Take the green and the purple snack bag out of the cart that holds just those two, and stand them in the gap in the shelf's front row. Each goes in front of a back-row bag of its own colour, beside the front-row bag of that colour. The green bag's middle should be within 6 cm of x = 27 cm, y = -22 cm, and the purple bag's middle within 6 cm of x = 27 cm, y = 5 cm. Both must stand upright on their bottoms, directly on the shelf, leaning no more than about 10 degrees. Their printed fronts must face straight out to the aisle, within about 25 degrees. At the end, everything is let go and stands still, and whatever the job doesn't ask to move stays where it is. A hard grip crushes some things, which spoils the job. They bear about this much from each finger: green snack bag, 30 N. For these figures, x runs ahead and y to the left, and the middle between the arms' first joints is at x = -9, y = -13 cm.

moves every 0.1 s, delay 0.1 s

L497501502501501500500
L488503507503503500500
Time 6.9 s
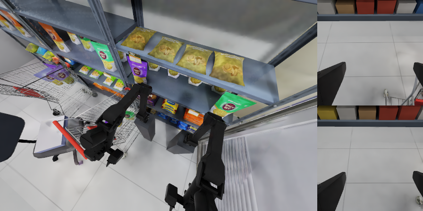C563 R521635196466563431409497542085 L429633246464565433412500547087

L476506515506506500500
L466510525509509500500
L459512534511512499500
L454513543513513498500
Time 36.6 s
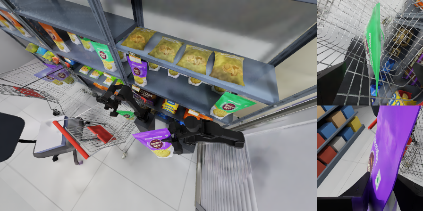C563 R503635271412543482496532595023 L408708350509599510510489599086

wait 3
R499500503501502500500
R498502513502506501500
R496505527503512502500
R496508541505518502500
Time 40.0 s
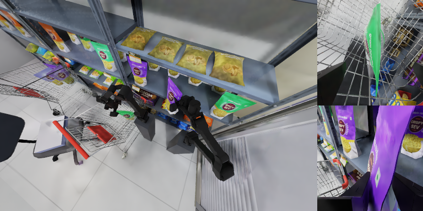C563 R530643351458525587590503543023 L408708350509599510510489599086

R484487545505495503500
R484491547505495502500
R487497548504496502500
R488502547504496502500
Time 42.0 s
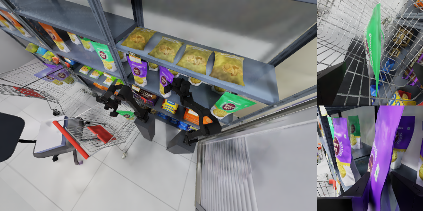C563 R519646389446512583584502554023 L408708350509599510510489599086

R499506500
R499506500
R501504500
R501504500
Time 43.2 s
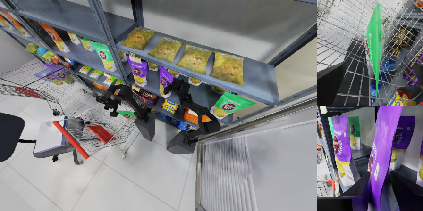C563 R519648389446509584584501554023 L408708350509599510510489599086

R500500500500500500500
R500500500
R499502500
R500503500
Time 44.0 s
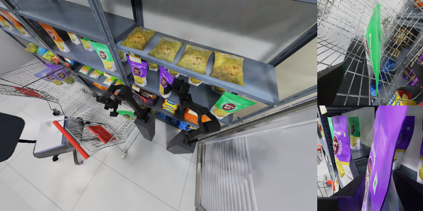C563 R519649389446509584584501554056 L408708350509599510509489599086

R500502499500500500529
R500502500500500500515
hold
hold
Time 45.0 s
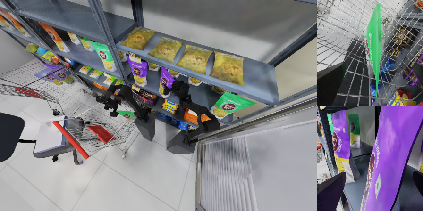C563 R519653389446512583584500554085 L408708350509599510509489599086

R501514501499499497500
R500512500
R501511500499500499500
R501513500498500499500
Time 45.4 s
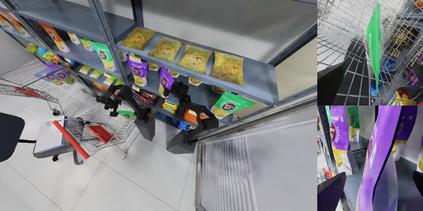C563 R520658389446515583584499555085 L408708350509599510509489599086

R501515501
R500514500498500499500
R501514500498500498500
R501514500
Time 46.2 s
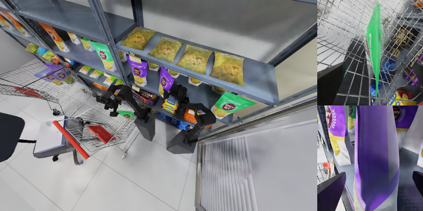C563 R521669389447520582584499555085 L408708350509599510509489599086

R503515501498500499500
R502514501498500499500
R502510501
R506505503
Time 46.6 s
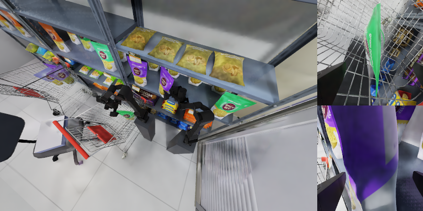C563 R522675389447524582584499555085 L408708350509599510509489599086

R511500505
R514499506500501500500
R514499506
R514499507500502500500
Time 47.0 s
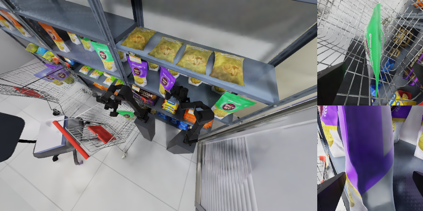C563 R526675391448524582584500554085 L408708350509599510509489599086

R513499506
R512499506501502500500
R512499508501503499500
R513499509500503500500
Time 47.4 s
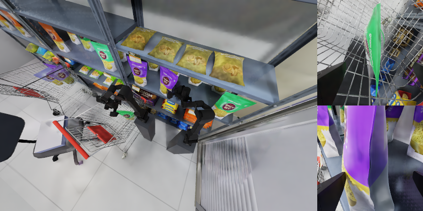C563 R531675394450523583585499552085 L408708350509599510509489599086

R513498509500503500500
R513500508500503500500
R509499506
R500487484
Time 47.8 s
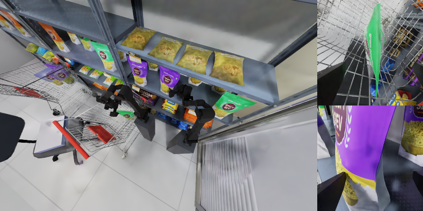C563 R536675397453524585588499548085 L408708350509599510509489599086

R493474464
R491468454
R491468454
R495482473
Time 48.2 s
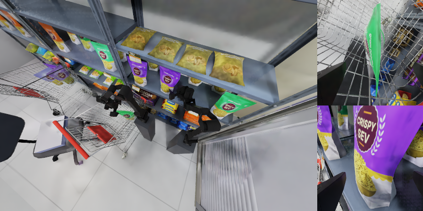C563 R533663381453524585587499549085 L408708350509599510509489599086

R499493491
hold
hold
hold
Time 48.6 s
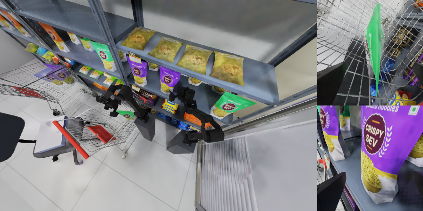C563 R533662379454524585588499548085 L408708350509599510509489599086

hold
R496499499
R489496496500498501500
R478491491499495501500
R467486485498492502500
R458482478497490503500
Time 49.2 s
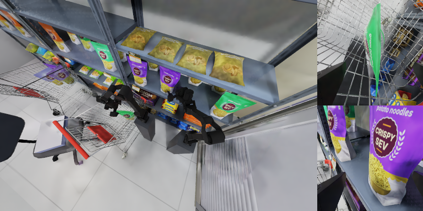C563 R525659375448524582584500554085 L408708350509599510509489599086

R451478470496488503500
R448474460495486503500
R447471450495485503500
R449470440494483503500
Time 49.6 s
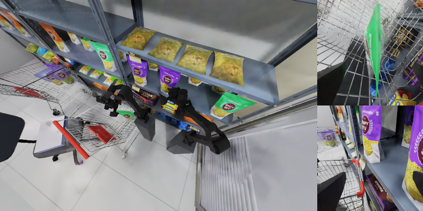C563 R504649359432527568572508569085 L408708350509599510509489599086

R455470431494482503500
R465471423493482503500
R475471417493481502500
R487472414493481501500
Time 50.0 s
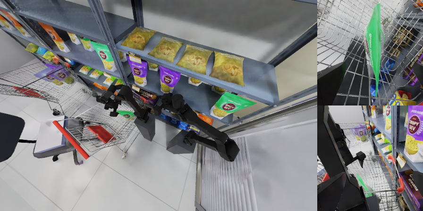C563 R489637328416529546552517584085 L408708350509599510509489599086

R500475415493481501500
R513479418493481500500
R524482425494481500500
R533486433494482500500
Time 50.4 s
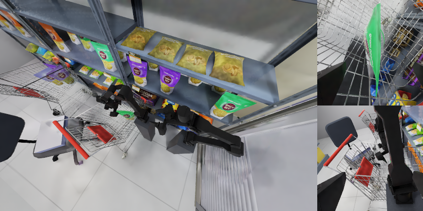C563 R493628294407532519528525593085 L408708350509599510509489599086

R539491444494483499500
R542494454495484499500
R542497465495486498500
R540499474496488498500
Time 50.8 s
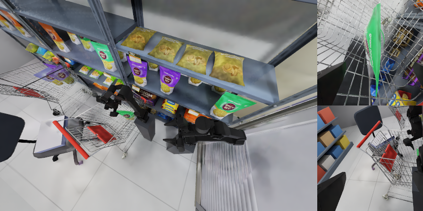C563 R511624275406533495506532595085 L408708350509599510509489599086

R537500483497490499500
R529503489498492499500
R522502494498494500500
R513501496499496500500
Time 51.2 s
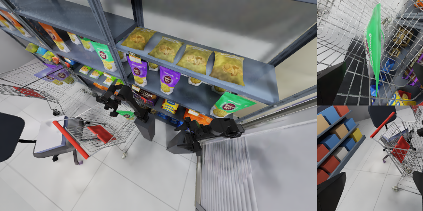C563 R523625269408534482495535593085 L408708350509599510509489599086

R505500500
hold
hold
hold
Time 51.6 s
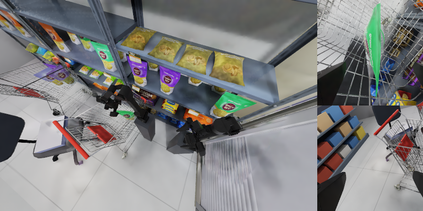C563 R524625270408534482495535593085 L408708350509599510509489599086

hold
hold
L503505501501500500495
L506510501501500500495
L508513501500500500490
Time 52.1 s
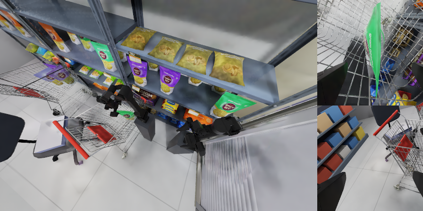C563 R524625270408534482495535593085 L409710350509599511510488599079

L508513501500500500490
L509513501500500500490
L507512501
L505513501500500500490
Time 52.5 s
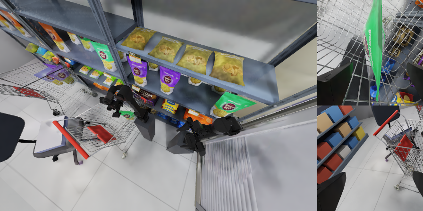C563 R524625270408534482495535593085 L412715351508599511510488599064

L503514501500500500490
L503515501500500500490
L503514501
L503513501
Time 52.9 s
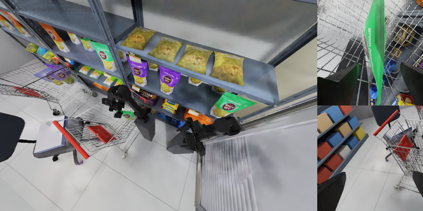C563 R525625270408534482495535593085 L413721351508599511510488599053

L502512501
L502509501
L502508501500500500495
L502508501500500500495
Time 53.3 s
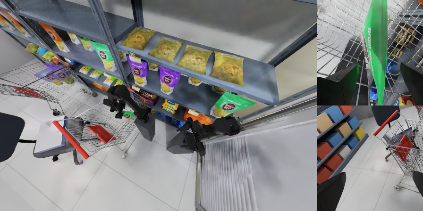C563 R525625270408534482495536593085 L414724352508599511510488599050

L502508501500500500490
L501507501500500499492
L501507500500499499494
L501506500
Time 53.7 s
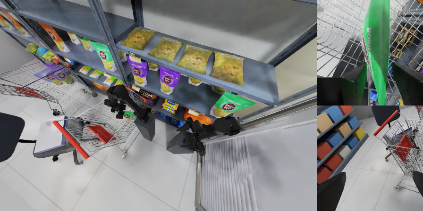C563 R525625270408534482495536593085 L414727352509599511510488599038

L501505501
L501505501
L501505500
L501505500
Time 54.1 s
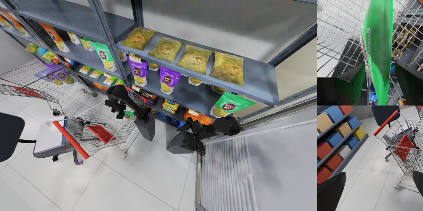C563 R525625270408534482495536593085 L414729352508599511509488599038

L501505500
L502505500
L502505501
L501505501
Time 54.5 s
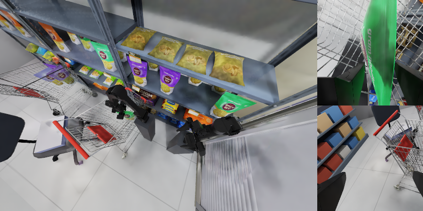C563 R525625270408534482495536593085 L414731352508599511509488599038

L501504500
L501504500
L501504500
L501502500500500500495
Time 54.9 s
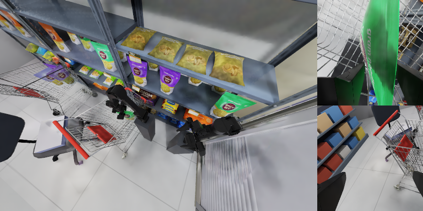C563 R525625270408534482495536593085 L415733353508599511509488599038

L501500500500500500495
L500500500500500500490
L500500500500500500490
L500500500500500500490
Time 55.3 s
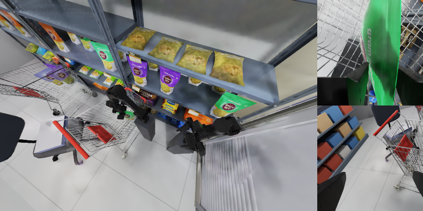C563 R525625270408534482495536593085 L415733353508599511509488599019

L500500500500500500491
L501500500500500500490
L501500500500500500493
L500500500500500500494
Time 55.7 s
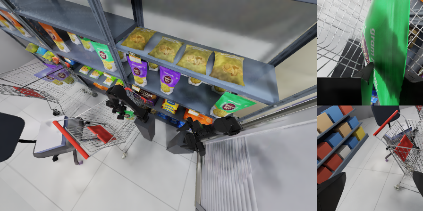C563 R525625270408534482495536593085 L415733353508599511509488599015

L500500500500500500495
L500500500500500500495
L501500500500500500505
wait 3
L500479500
L500457500
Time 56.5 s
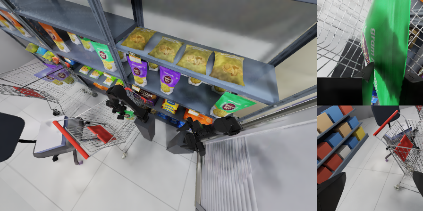C563 R525625270408534482495536593085 L415731353508599511509488599015

L498446500
L498446500
L497446500
L499445500
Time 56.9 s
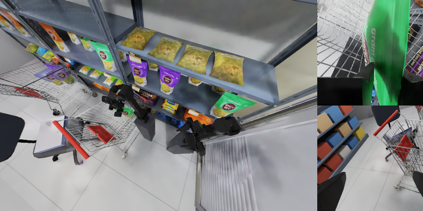C563 R525625270408534482495536593085 L415709353509599511509489599015

L499446500
L498446500
L498445500501500504500
L499445500501500506500
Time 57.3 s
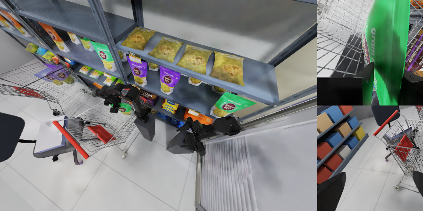C563 R525625270408534482495536593085 L414687353508599511509488599015

L501446498502500510500
L503446496503499513500
L506446493504499515500
L507447492504499516500
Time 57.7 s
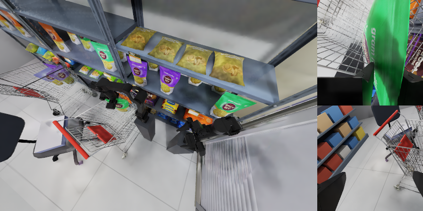C563 R525625270408534482495536593085 L416666351492599514511486599015

L509447491504499517500
L510447490504499517500
L510447489504499518500
L510447489504499518500
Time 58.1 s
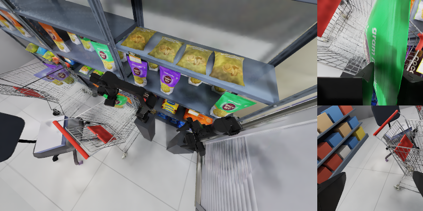C563 R525625270408534482495536593085 L420646347470593519513484598015

L510447490504499519500
L510448490504499519500
L510449490505499519500
L510451490505499518500
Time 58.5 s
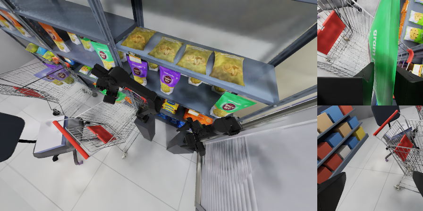C563 R525625270408534482495536593085 L424626343448582523516482597015

L506470494503499511500
L502489498501500504500
hold
hold
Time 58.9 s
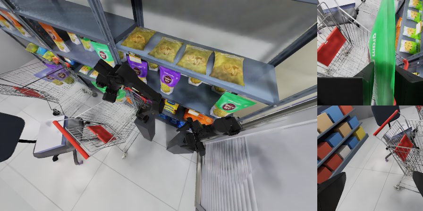C563 R525625270408534482495536593085 L426619342440576525517482597014

L500498500
hold
hold
hold
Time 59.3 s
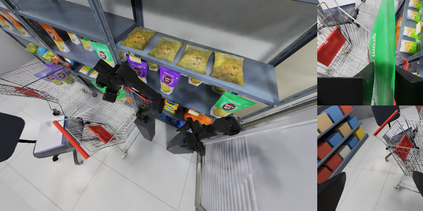C563 R525625270408534482495536593085 L426618342440576525517482597014

hold
L500499499
L498499496498499501500
L496501492497498501500
L495502488495498501500
L493502484494497501500
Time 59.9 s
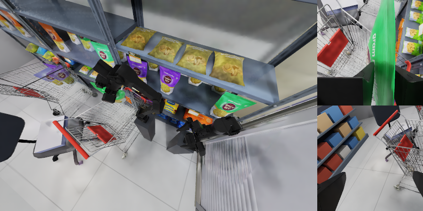C563 R525625270408534482495536593085 L425618339438576521515485598014

L493503481493497501500
L492503476491496501500
L493504473490496501500
L494504470489496500500
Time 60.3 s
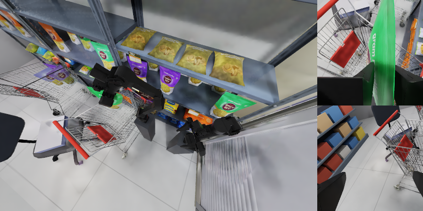C563 R525625270408534482495536593085 L422619330436577509510497599014

L495505466488495499500
L498504463487495498500
L501505460486495496500
L504505458486495496500
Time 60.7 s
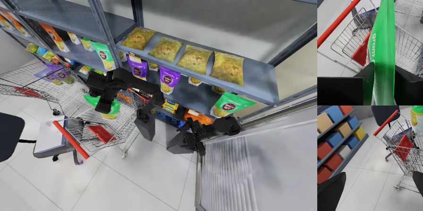C563 R525625270408534482495536593085 L421621315438578491504514599014

L508505457487494495500
L513506456487494493500
L517506455487494492500
L522506456487494491500
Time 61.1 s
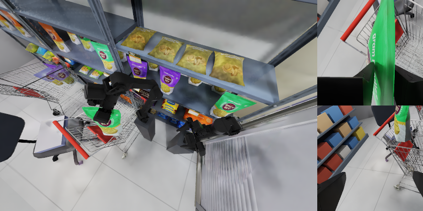C563 R525625270408534482495536593085 L426622298446580472498532595014

L526506458488494489500
L530506461490494488500
L535506463491495488500
L539506466492495487500
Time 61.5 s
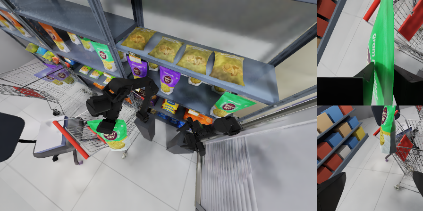C563 R525625270408534482495536593085 L438624282461581456496546589014

L541506470494495487500
L542506475495495486500
L545506479496495486500
L545506484497496487500
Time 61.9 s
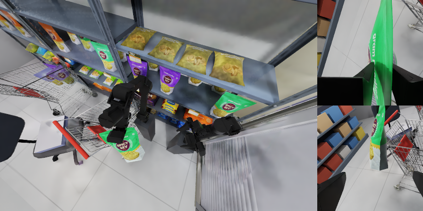C563 R525625270408534482495536593085 L455626272479583448500553585014

L546506488499495488500
L543505492500496488500
L542505496500496489500
L540505499501496489500
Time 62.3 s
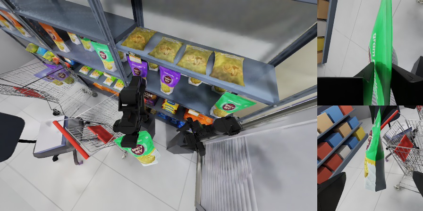C563 R525625270408534482495536593085 L473628268496584446503554584014

L537505502502496490500
L533504504502497492500
L530504505502498493500
L526503506502498494500
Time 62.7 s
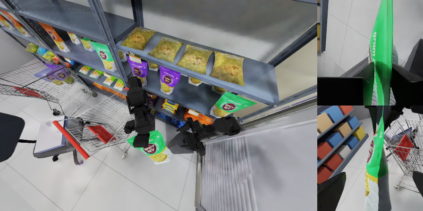C563 R525625270408534482495536593085 L487629270509585448505552585014

L521503506503498495500
L517502505502499496500
L512502504501499497500
L507501502
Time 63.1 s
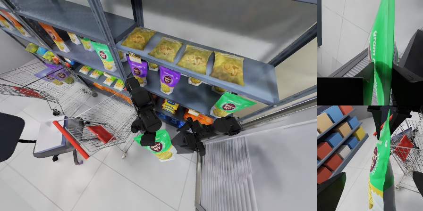C563 R525625270408534482495536593085 L494630272514586450507549587014

L502500501
hold
hold
hold
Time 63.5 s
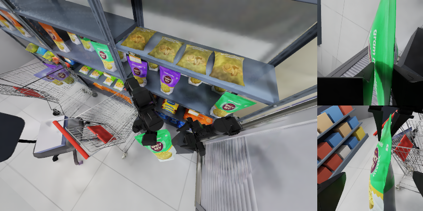C563 R525625270408534482495536593085 L494630272515585450507549587014

hold
hold
hold
hold
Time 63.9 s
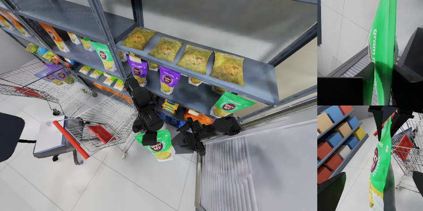C563 R525625270408534482495536593085 L494630272515585450506549587014

hold
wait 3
R493502498500500499500
R475508495501499497500
R455517495503499494500
